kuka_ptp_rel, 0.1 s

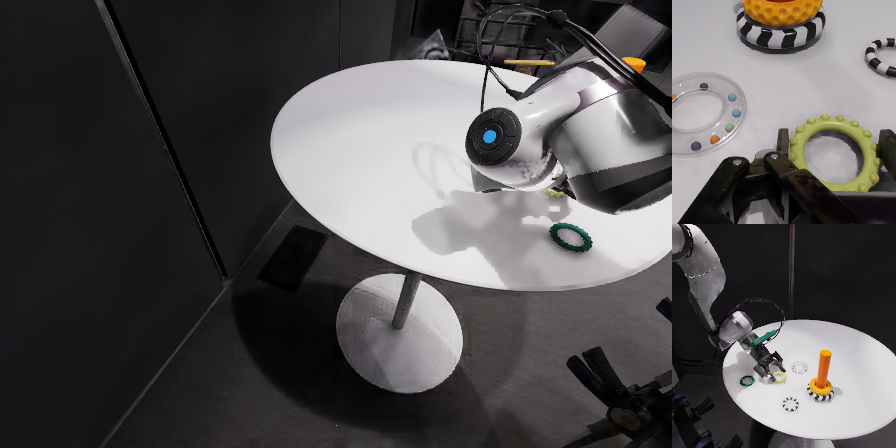R joints 10 39 2 -116 -72 116 -27, 547 -74 21, 10 -84 -53, -99 -12 0, 65. Camera 285 530 415, 62 -30 -73, -43 -90 1

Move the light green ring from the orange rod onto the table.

PTP_REL {A1 0.06, A2 0.15, A3 -0.06, A4 0.14, A5 -0.12, A6 -0.01, A7 0.16}
GRIP(47.2)
